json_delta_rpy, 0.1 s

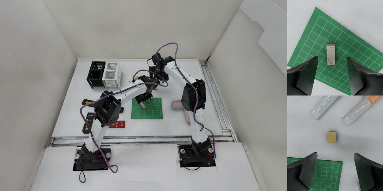R 467 -113 101, 41 2 -91, 4 -100 0, 70. L 337 4 62, 35 23 -91, 50 -86 -3, 54. Camera -110 19 852, 52 -3 -85, -4 -100 0

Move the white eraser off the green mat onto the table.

{"right": {"position": {"x": -12.4, "y": -10.0, "z": -0.8}, "rotation": {"roll": -0.1, "pitch": 0.3, "yaw": 0.0}, "grip": 0.79}}
